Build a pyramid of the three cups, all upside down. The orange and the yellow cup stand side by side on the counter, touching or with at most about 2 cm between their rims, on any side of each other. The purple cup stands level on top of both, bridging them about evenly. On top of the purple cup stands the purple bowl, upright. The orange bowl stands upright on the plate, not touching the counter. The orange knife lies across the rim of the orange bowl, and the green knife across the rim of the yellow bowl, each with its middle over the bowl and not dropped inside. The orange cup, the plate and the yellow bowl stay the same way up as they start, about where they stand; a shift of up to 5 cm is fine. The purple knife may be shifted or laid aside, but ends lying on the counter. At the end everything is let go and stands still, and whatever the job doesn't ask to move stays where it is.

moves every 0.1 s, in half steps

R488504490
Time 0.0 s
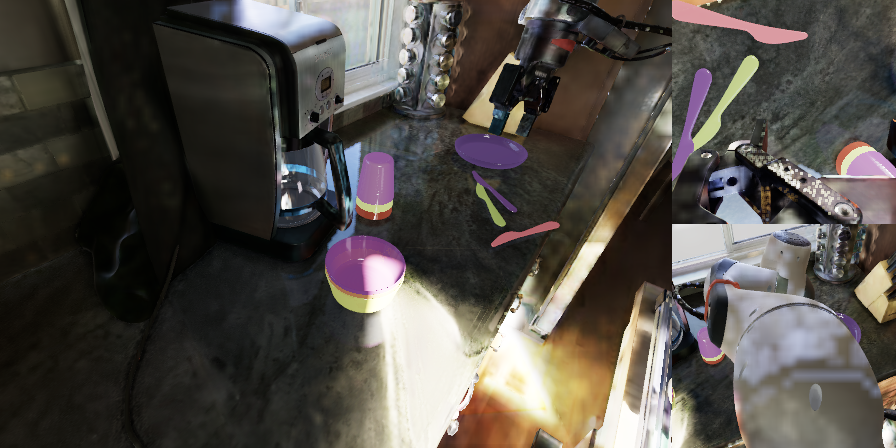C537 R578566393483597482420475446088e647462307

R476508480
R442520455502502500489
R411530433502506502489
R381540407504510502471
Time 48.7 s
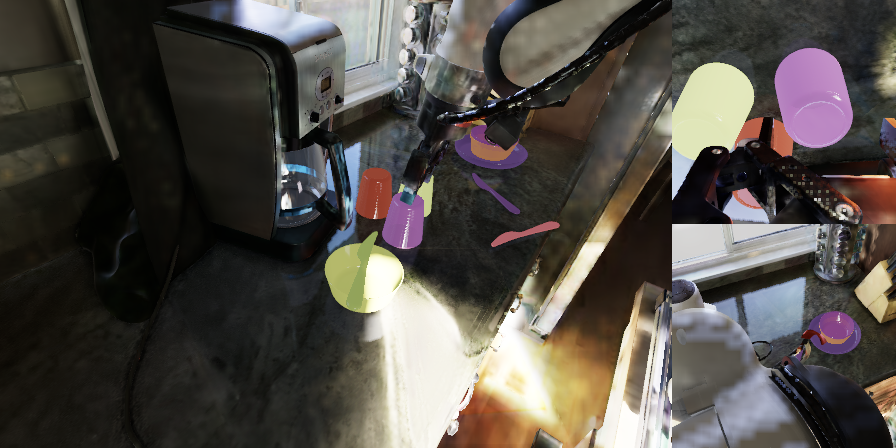C537 R538586380485598509448500414080e630462313

R500500506
R500498506
R498496504
R498496502
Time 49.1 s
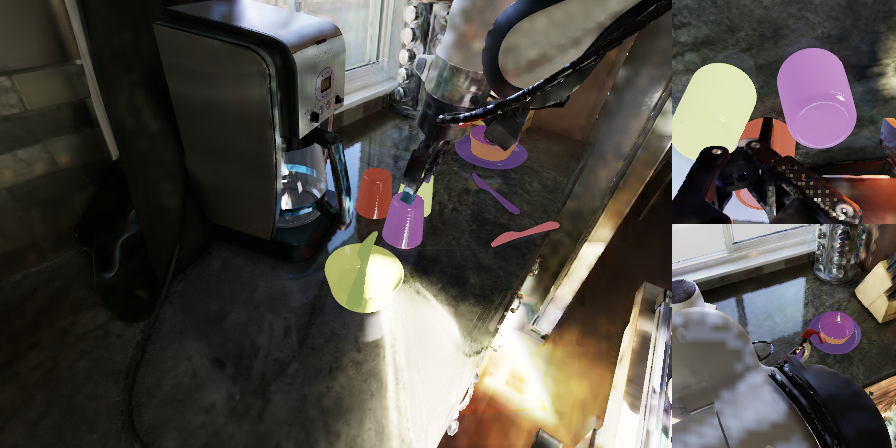C537 R538586380485598509448500415080e630462314

hold
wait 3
R500516500
R498530502
R494548504
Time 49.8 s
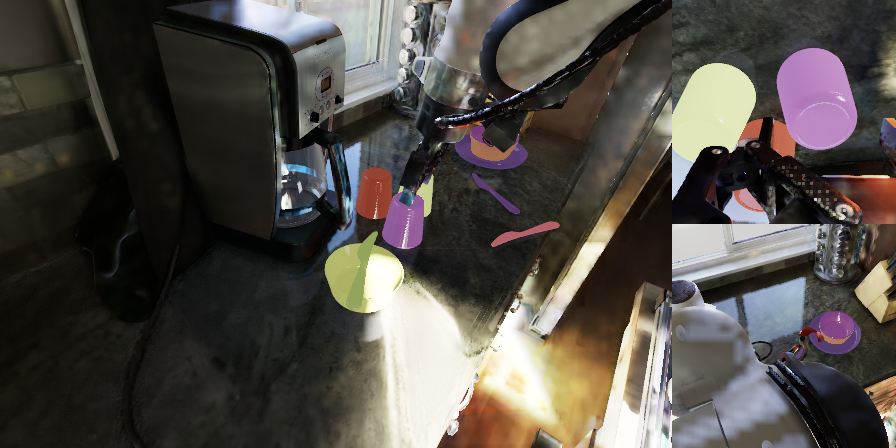C537 R538587380485599509448500415080e629463315

R490562506
R490558506
R490548506
R492528504
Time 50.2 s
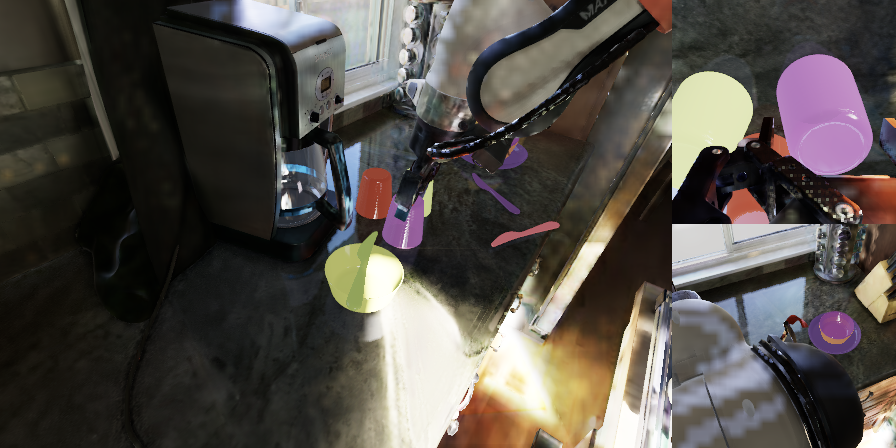C537 R537596381486599509448500415080e624464318

R494512504
R494500502
R496498502
R498498502
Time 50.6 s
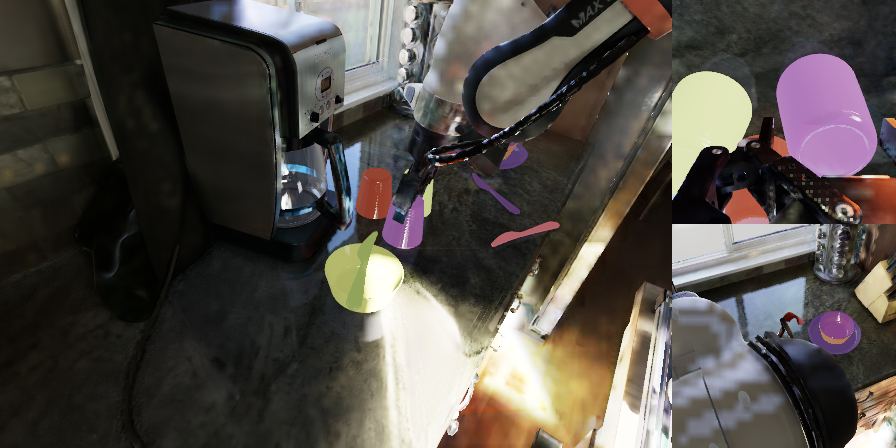C537 R537597381486599509448500415080e622464319

R498498500
hold
hold
hold
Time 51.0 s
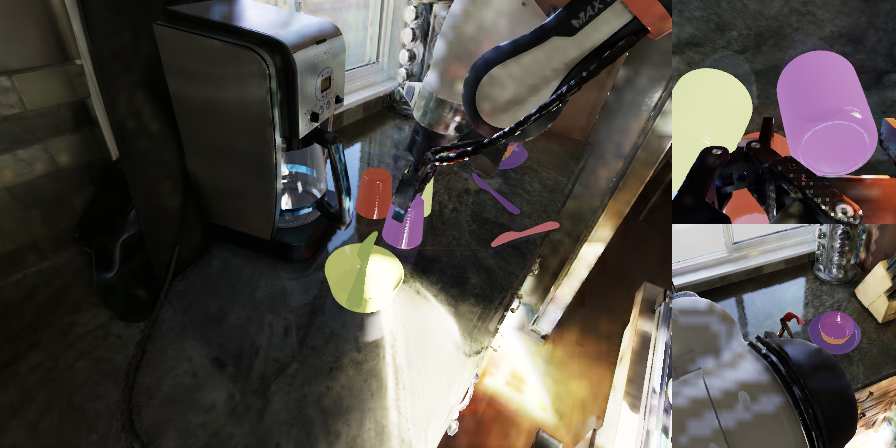C537 R536596382485598509448500415080e622464319

hold
hold
R502500498500498500460
R502500498500498500460
R502500498500498500460
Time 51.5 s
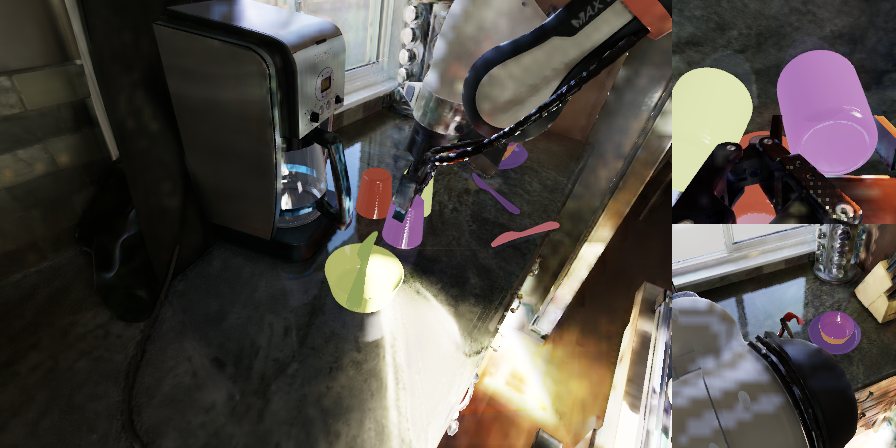C537 R536596382485598509448500414065e622464319

R502500498500500500460
R502500498500500500460
R502500498500500500460
R502500498500500500460
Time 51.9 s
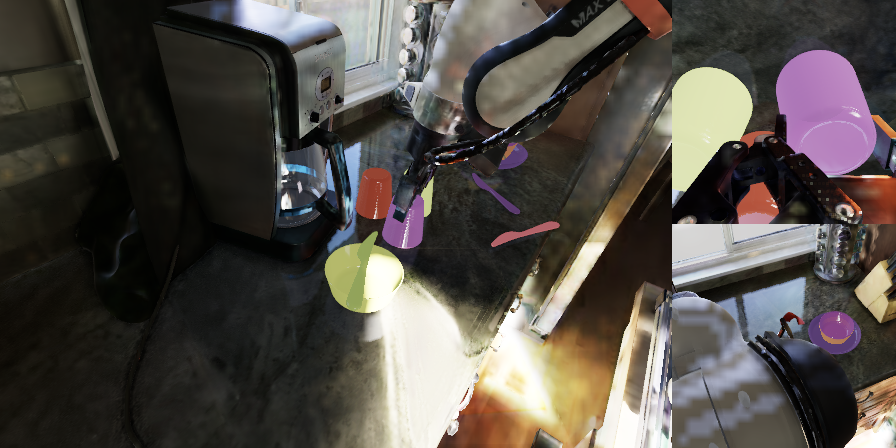C537 R536596382485598509448501414062e623464319

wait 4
R502486498
R502472498
R502436498
R502402500
R502364514
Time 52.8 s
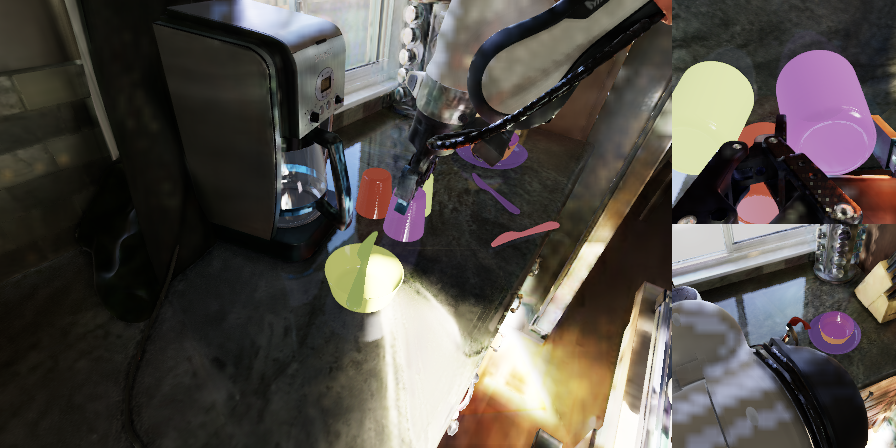C537 R536590382485598510448500414062e626463317

R500338532
R501354564
R501382592
R501436612
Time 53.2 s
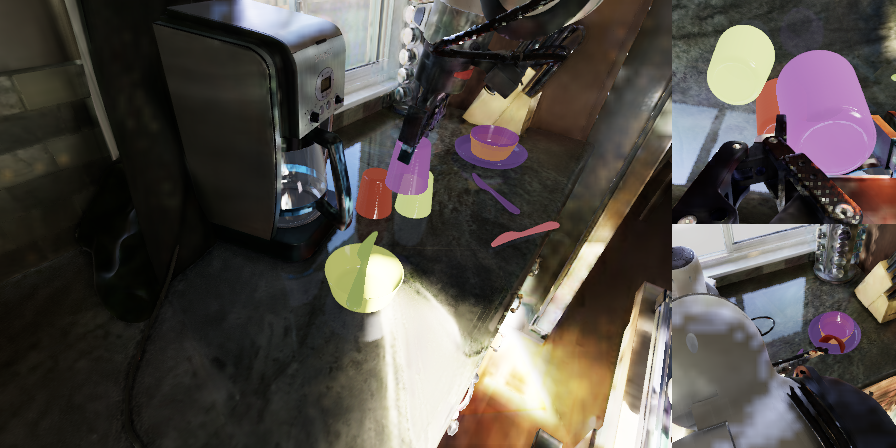C537 R536570389483598511449501414062e633462313

R497480622
R491520598
R487544572496500496490
R482546544
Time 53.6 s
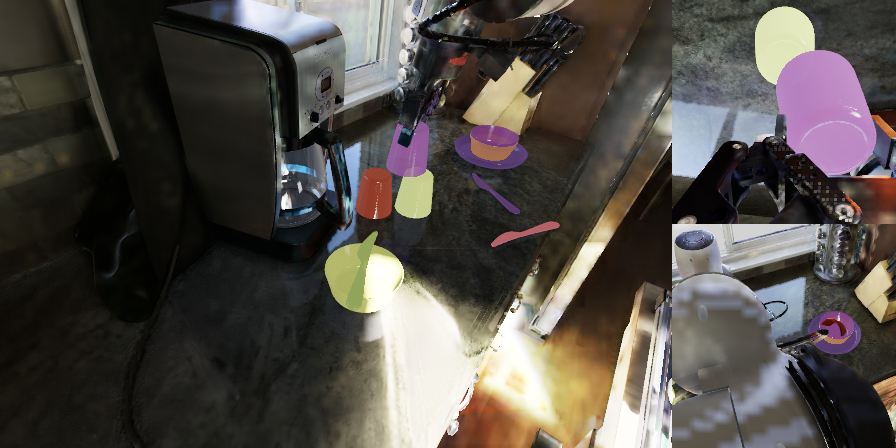C537 R538571401484598511448501414062e629463318

R482536528
R484518520
R486504518
R486496518
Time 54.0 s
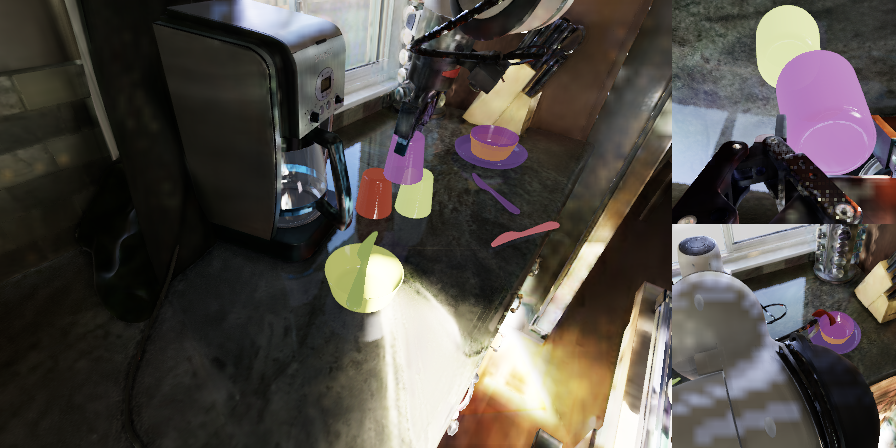C537 R537575402485598510449501414062e626464320

R488496516
R488496516
R490498514
R494500512
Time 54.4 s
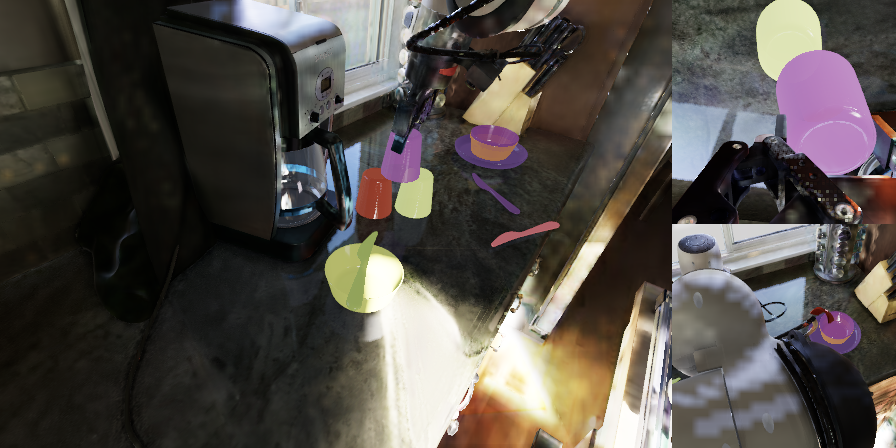C537 R535574404484598510449501414062e625464321

R498500508
hold
hold
R502498496
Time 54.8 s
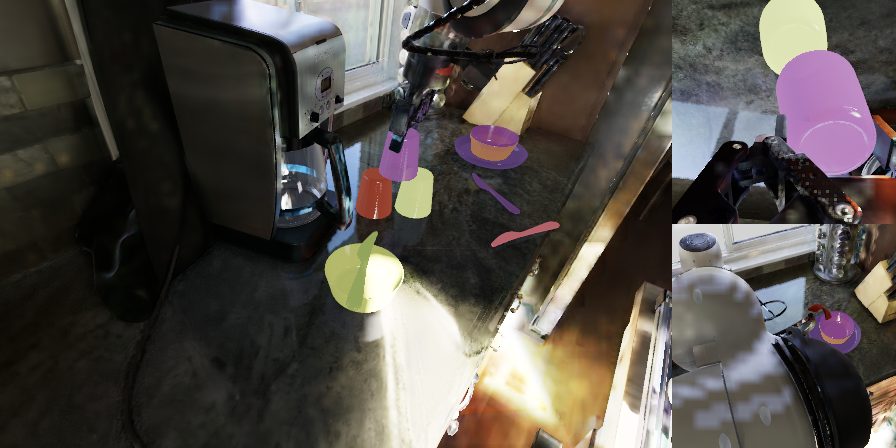C537 R535575405484598510448501414062e624465322

R504498494
R504498494
R504498494
R502498496
R502498496
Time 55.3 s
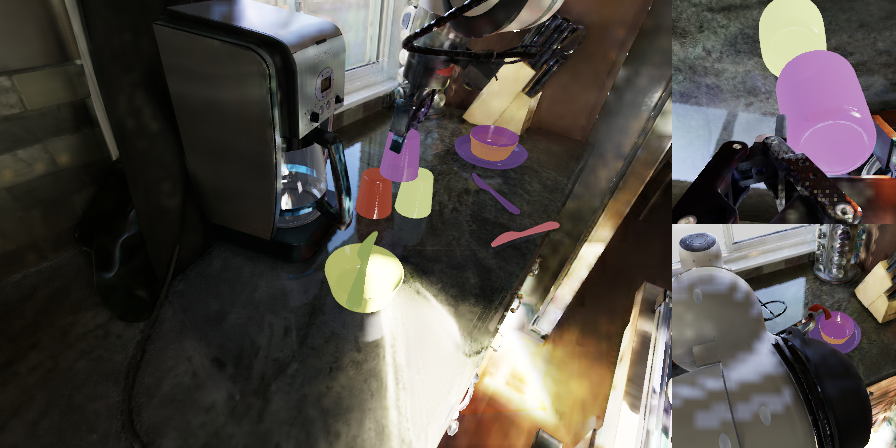C537 R535575405485598510448501414062e624465322

R502496498
R500496498
R500496498500500500518
R500498498500500500518
R502498498500500500518
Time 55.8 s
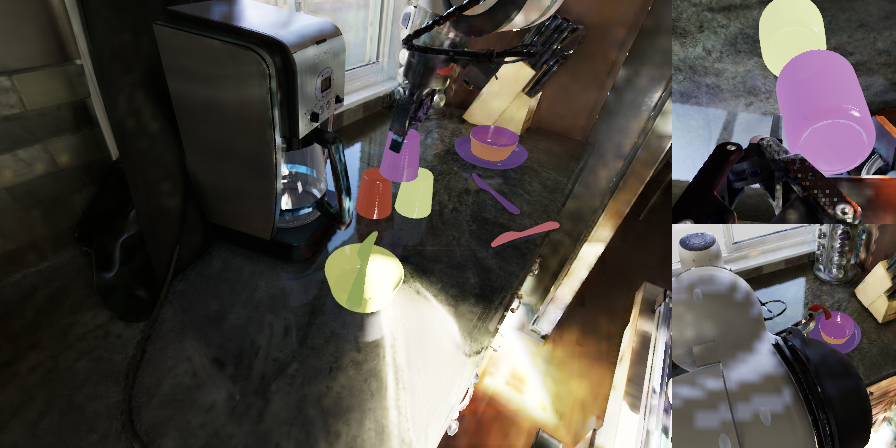C537 R535575405485598510448501414072e624465321

R502498498500500500512
hold
hold
hold
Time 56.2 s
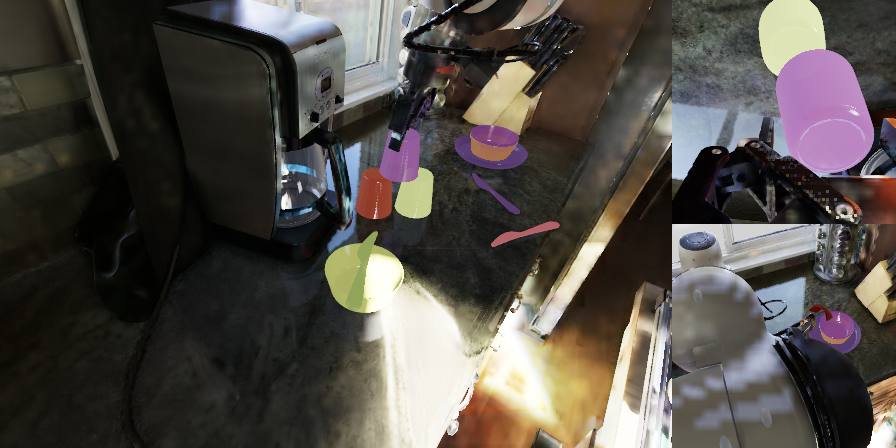C537 R535574405485598510448501414080e624464321

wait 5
R502488496
R504474496
R512444494
R516418496
R540412516502500496500
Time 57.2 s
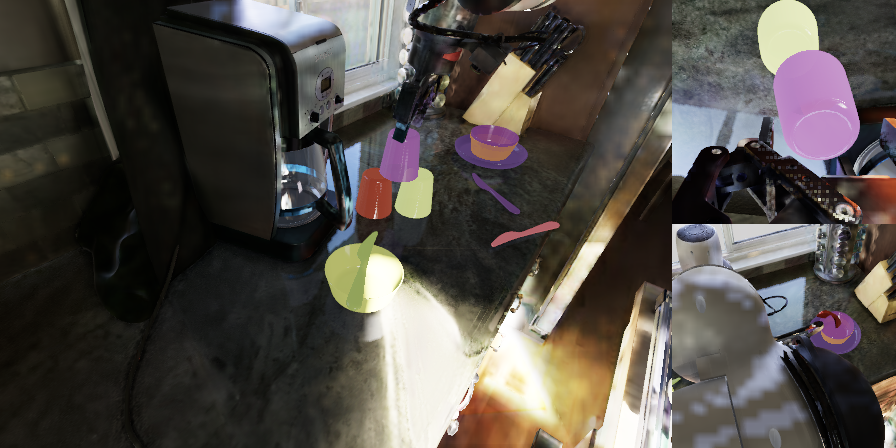C537 R537567403485598509449500414080e628463319

R564420537504500494500
R601450571506502490487
R625478595508502486487
R637506611508502482479
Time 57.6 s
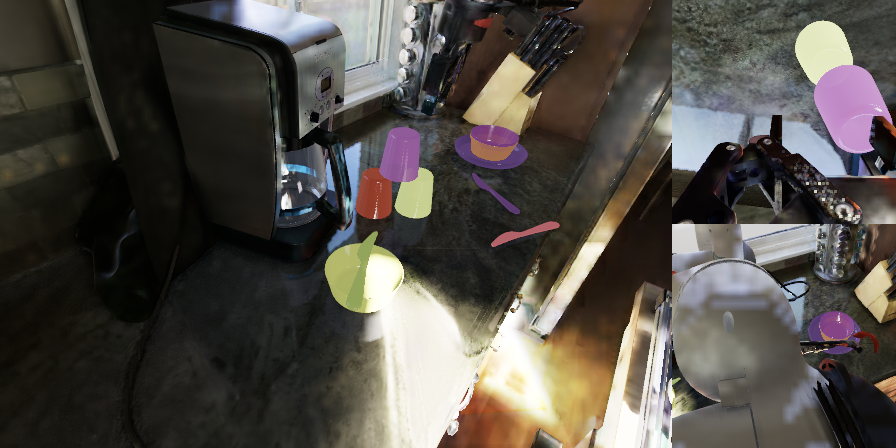C537 R551559412488599511448503415067e633462316

R637522617510500480489
R633534617510500480481
R629544619510500478490
R625554623510500478482
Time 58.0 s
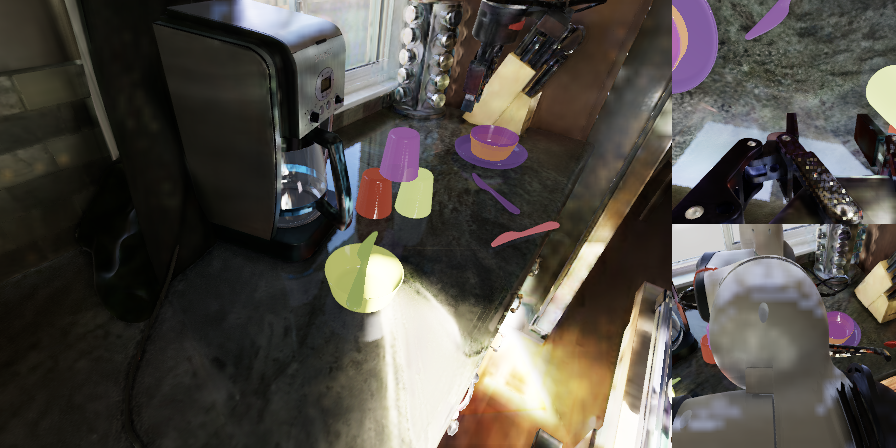C537 R573563426498599513447510416048e634463319

R619560629512500478490
R613572633512498480482
R609580633512498480490
R593590621512498482487
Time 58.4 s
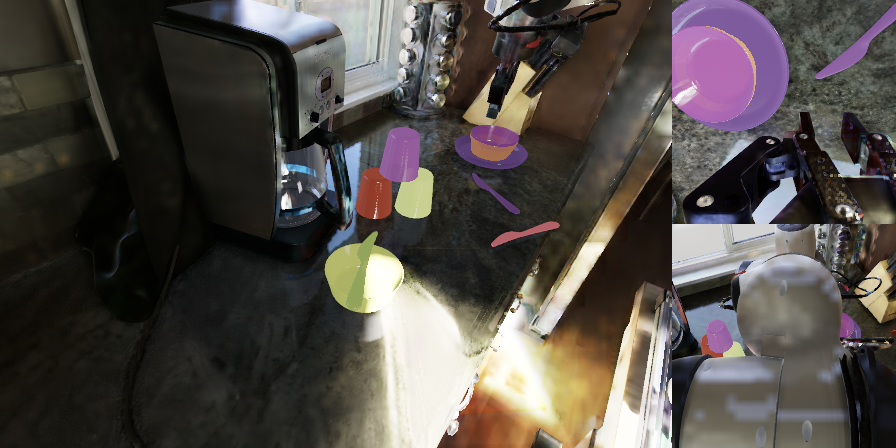C537 R592572442506598517448517416028e631465327

R577594611510498484495
R549586588510498488500
R529576570508496490500
R510554554508496492500
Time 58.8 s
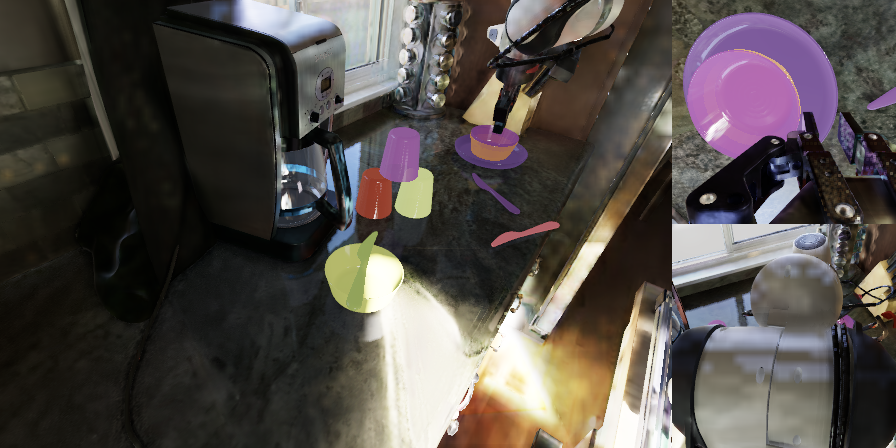C537 R601585450511598518449521417024e626469336

R504538544506496494500
R500520538506498496500
R500510534506498498500
R500506530506498498500
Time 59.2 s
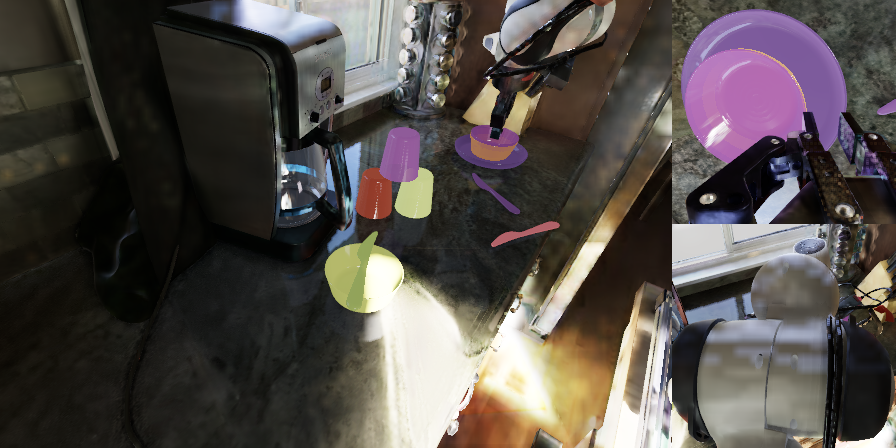C537 R601588452512598519449522417024e624470339

R500506528506498498500
R500506526506498498500
R500506526506498498500
R500506522
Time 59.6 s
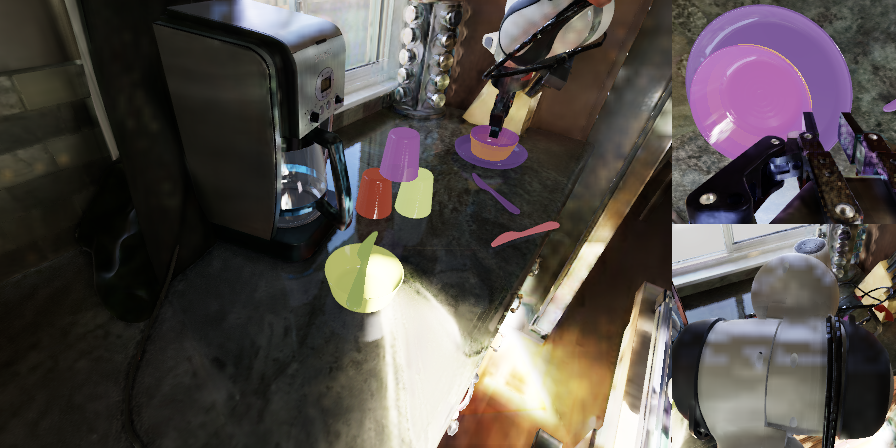C537 R601588454511597520449523417024e624470339

R502506516
R502504510
R500500504
hold
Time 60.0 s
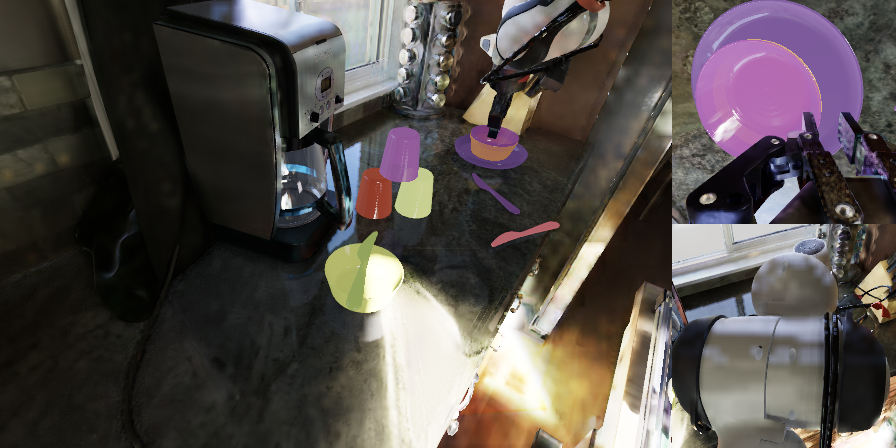C537 R601589456512597521450525417024e623471341

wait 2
R500498496
R500498496
R500498496
R500498496
R500498496
R500498496
R502508498
R502518502
R504532504
R504544508
R504546508
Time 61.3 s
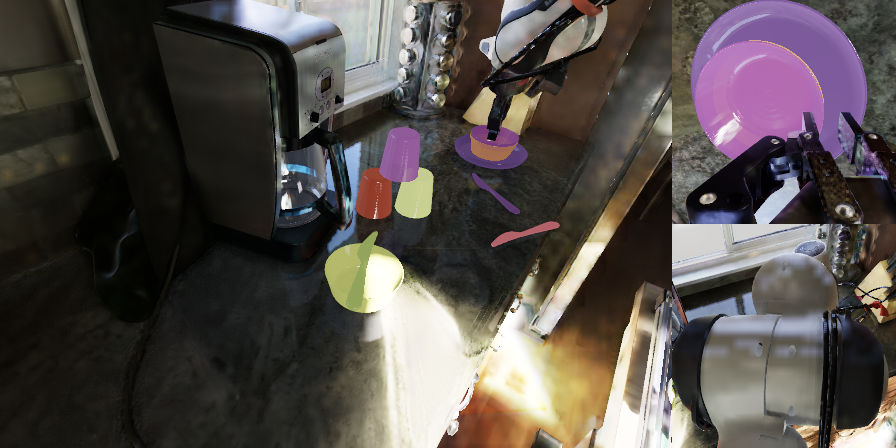C537 R602591456513597521450525417024e622472342

R502542508
R500530506
R498520504
R496512502
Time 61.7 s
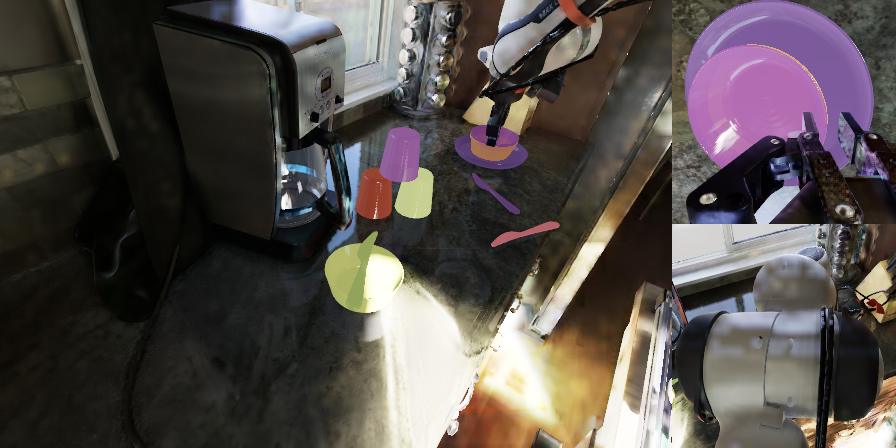C537 R603595457514597521451525417024e621473344

R496508502
R496508502
R496508502
R496508502
R496508500
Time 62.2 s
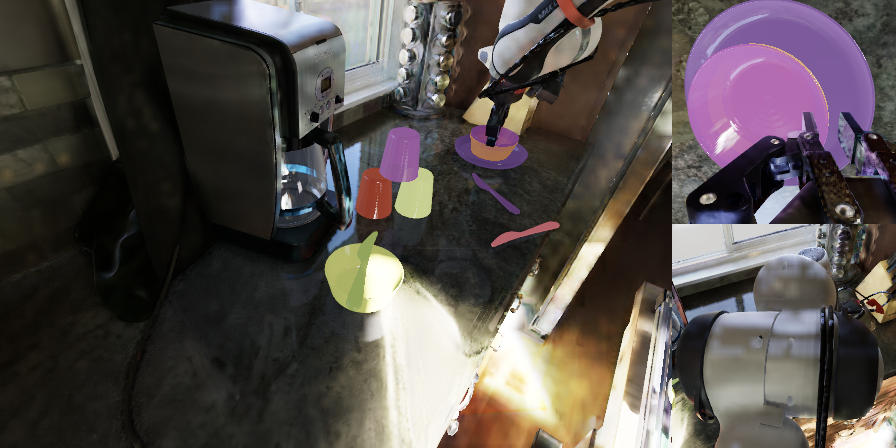C537 R603595457513597521450525417024e621474344

R496506500
R496502500
hold
hold
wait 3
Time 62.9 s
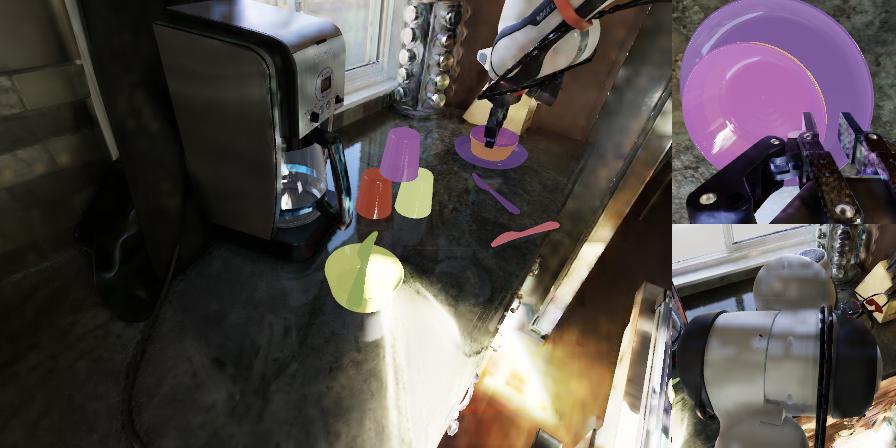C537 R602596457512597521450525417024e621474345

hold
R500498500500500500476
R500498500500500500476
R500498500500500500479
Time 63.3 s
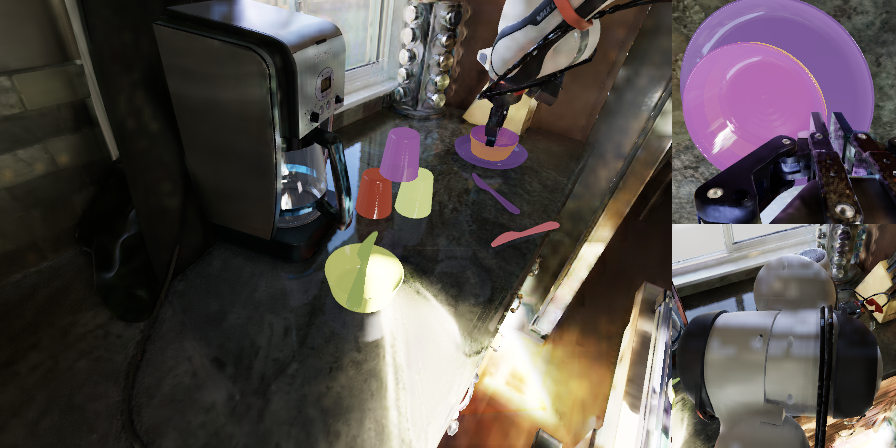C537 R602596457512597521450525417007e621474345

R500498500500500500488
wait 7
R500484500
R500470500
R498440494500498500498
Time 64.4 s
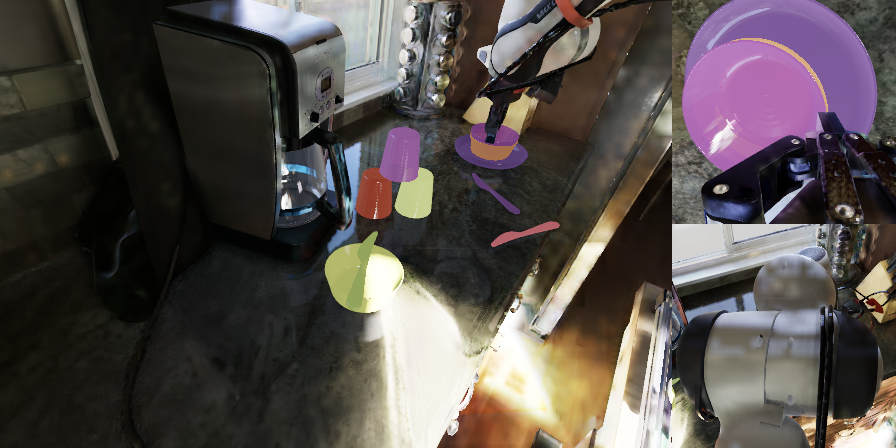C537 R602594458512597522450525417002e621473344

R498416488498494500498
R484404468498490498498
R472400452498486498498
R449402424498478498498
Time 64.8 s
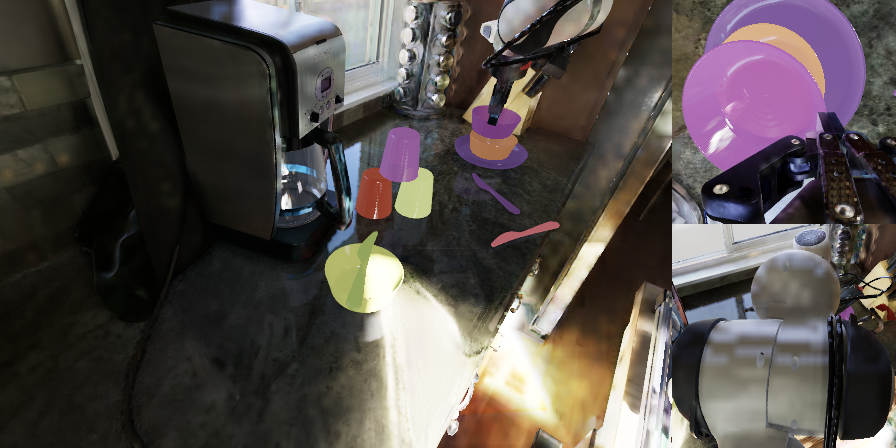C537 R598581456510597523454525415002e625470338

R433406403498470496498
R419412379498462496498
R411416365498456496498
R409422355498450496498
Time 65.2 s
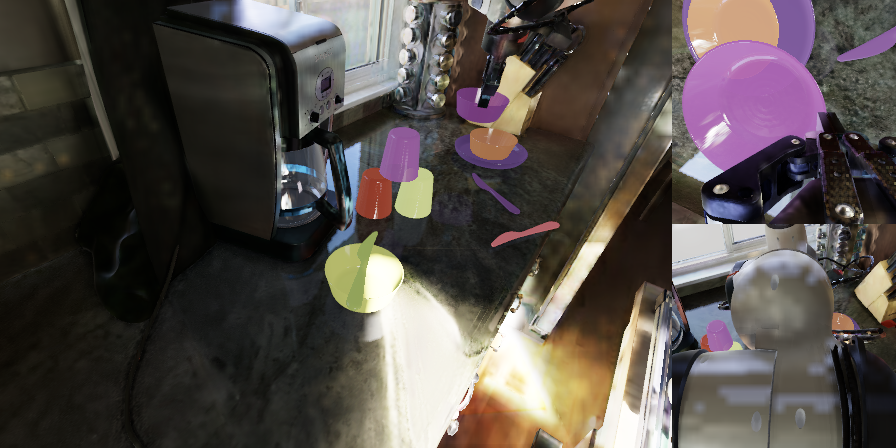C537 R583567443505597524471524407002e630465326

R411428353500448496498
R411434353500446494498
R411440355500446494498
R411446357500448494498
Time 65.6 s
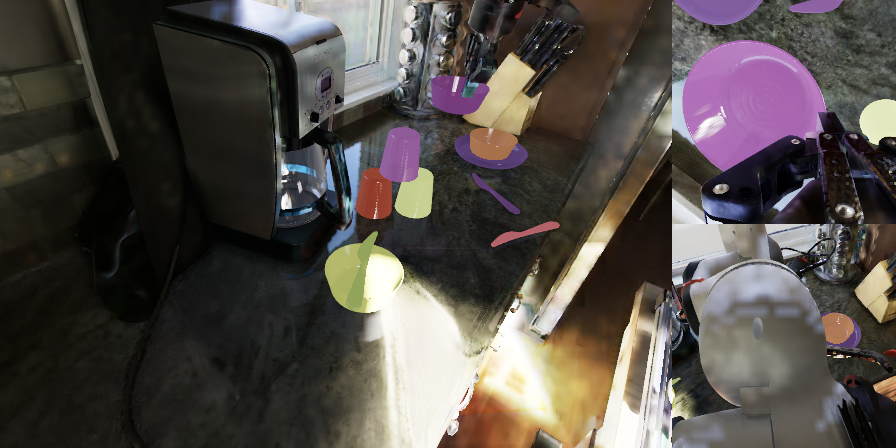C537 R566556423499597525498524403002e637462314

R409450359500450496498
R409458361500454496498
R407466361500456498498
R415490375498464498498
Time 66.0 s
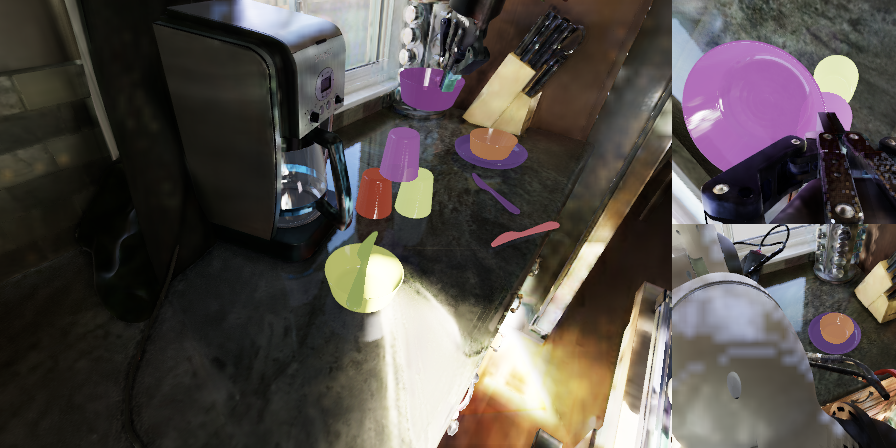C537 R549548403493597525522526406002e641461308

R427510389498472498498
R455534422498484498498
R478552450498490498498
R494550476
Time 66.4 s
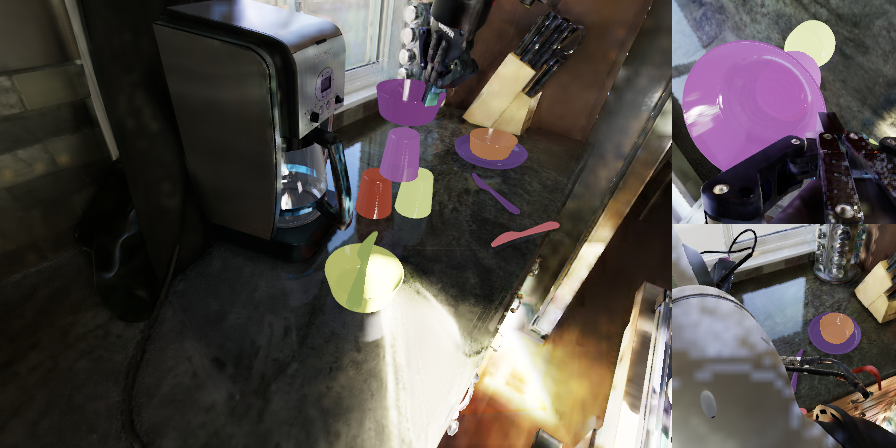C537 R541551391492597524532525409002e641461306

R500546492
R498532498
R498522500
R498514500
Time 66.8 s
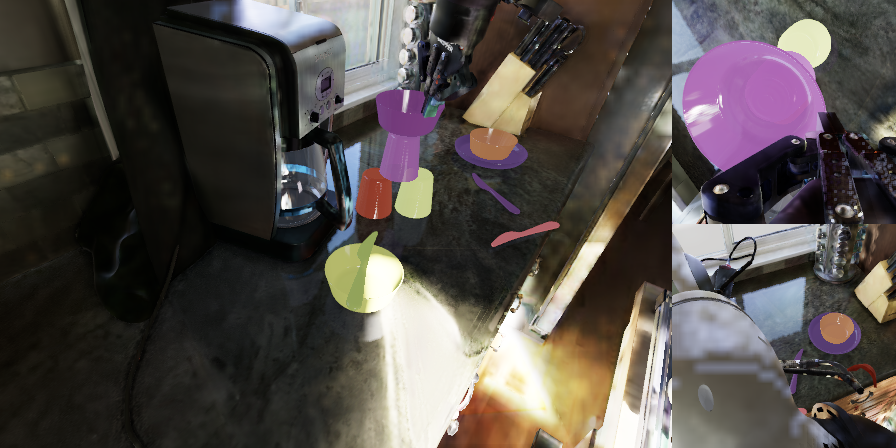C537 R541554390492597523533525409002e640461306

R498512502
R498512502
R498512502
R498512500
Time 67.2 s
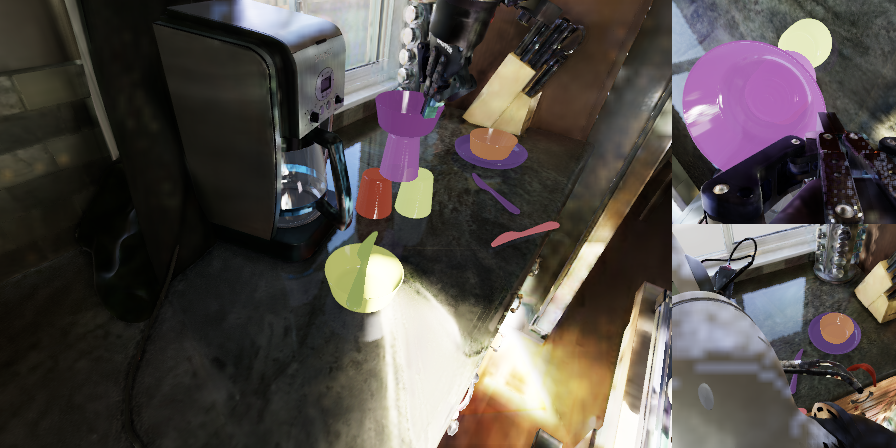C537 R541555390492597523533525409002e640461307

R498508500
R498504500
hold
hold
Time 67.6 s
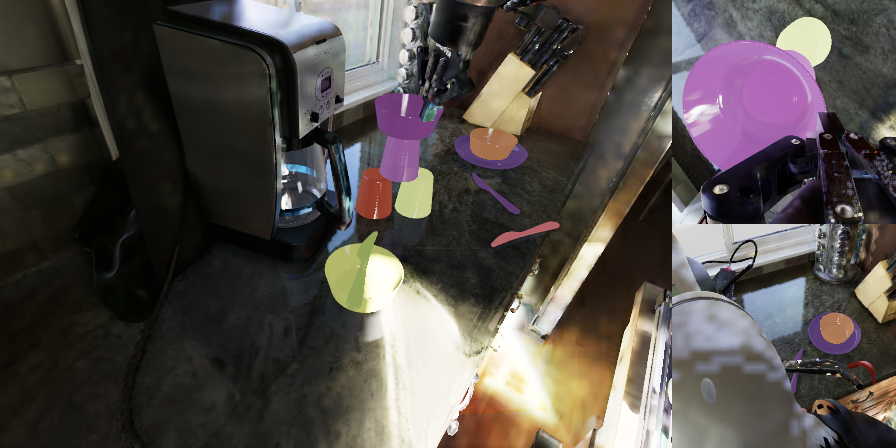C537 R541556390491597523532524409002e640461307

hold
hold
hold
hold
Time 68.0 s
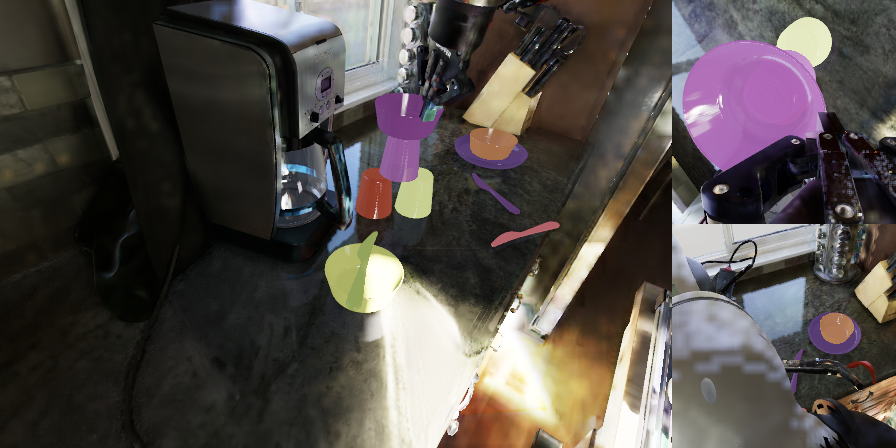C537 R541556390491597523532525409002e640461307

hold
hold
hold
R500498500500500500522
R500498500500500500522
